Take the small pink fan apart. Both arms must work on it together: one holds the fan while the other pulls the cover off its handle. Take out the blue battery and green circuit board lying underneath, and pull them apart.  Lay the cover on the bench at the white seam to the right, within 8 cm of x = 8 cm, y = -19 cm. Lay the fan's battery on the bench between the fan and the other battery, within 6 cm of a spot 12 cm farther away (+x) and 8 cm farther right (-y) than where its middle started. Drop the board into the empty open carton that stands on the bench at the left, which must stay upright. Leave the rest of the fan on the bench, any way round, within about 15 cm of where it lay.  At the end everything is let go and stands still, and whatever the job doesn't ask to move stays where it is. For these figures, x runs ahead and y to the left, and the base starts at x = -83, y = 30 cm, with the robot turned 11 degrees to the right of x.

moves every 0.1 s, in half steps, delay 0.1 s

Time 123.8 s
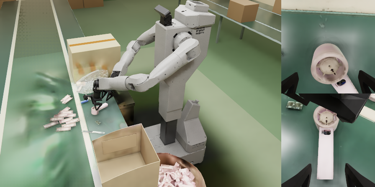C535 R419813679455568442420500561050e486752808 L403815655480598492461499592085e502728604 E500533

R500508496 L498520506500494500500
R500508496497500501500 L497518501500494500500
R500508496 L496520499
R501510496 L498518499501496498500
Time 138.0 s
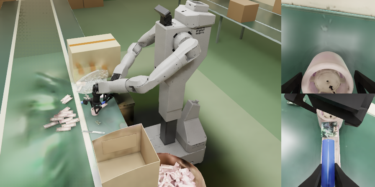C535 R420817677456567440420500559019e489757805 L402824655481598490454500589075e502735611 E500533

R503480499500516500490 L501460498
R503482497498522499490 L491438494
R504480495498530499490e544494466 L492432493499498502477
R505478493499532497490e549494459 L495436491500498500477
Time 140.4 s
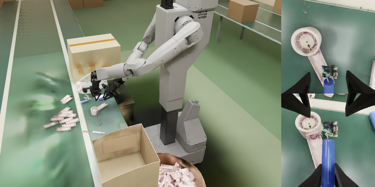C535 R418811678435568466453499588019e505746788 L403803669488599494452500588051e499710627 E500533

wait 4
L502506501
L502514501
L505520504
L505522509500502500500e521536523
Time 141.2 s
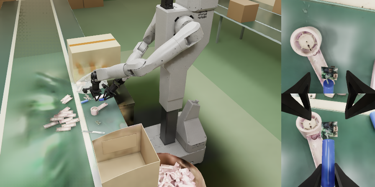C535 R419811678435567466453500588019e505746788 L403805669489599494452500588051e499712628 E500533

L505522509e524542527
L515532510
L518532509501502498500
L507516505
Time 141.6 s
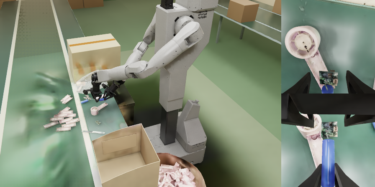C535 R419811678435567466453500588019e505746788 L404809670489599494453500588051e502717631 E500533

L499504502500502500460e508512512
L497496501500502500460e506510511
L500498504500500500462
L503502503500500500474
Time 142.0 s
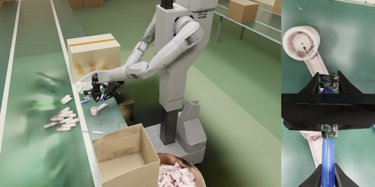C535 R418810678434567465453500588019e505746788 L403810670488599494454500589026e503719633 E500533

L502500501500500500474
L501500503500500500474
R502498501 L497498501
R506500502 L493496497
R509500506 L488494497
R509498506 L483490493
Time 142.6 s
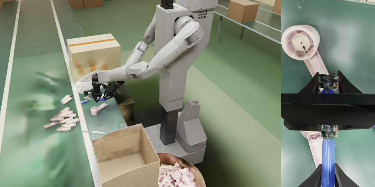C535 R419811678435567466453500588019e505746788 L404811670489599495454500589026e503719634 E500533

R508496501 L486492492
R512494498 L483492489e500502515
R514494497 L479488487e498500516
R514494497 L483492484
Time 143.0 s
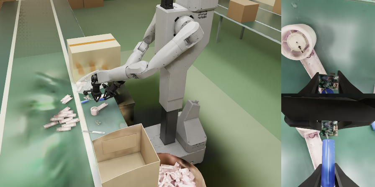C535 R419811680434567467455499589019e506746789 L403811671490599496455499589026e503719636 E500533

R517498496 L487494488
R510498502 L487492490
R504498501 L488490493
R501496503 L490490498
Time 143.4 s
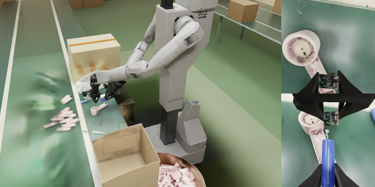C535 R422811679435568465453500588019e507746790 L401811668490599495453500588026e502719638 E500533

R499496504 L494490500
R499496504 L495490502
R499496504 L494492498
R499498504 L494492498
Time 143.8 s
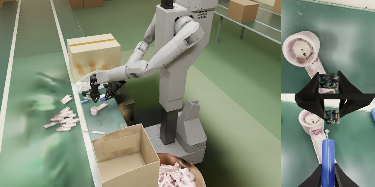C535 R422811679435568465453500588019e507746790 L401811669489599495453500588026e502719638 E500533

L497494497
L498496499
L498496499
hold
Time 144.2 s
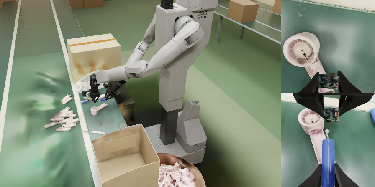C535 R422811679435567466453500588019e507746790 L400810669489599495454500589026e502718637 E500533

R491498505 L504486489
R482498508 L510474480
R470496516 L515462467
R463498522 L516454444
R454496524 L514440428e496428402
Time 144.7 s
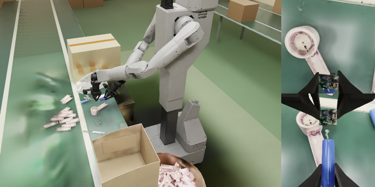C535 R420811680435567465453500588019e506745791 L404807669490599496455499589026e502715629 E500533

R451496526 L505428422
R456496519e491462486 L512436427e519442430
R460492519e494450478 L526446435e525442443
R475488509 L526464461
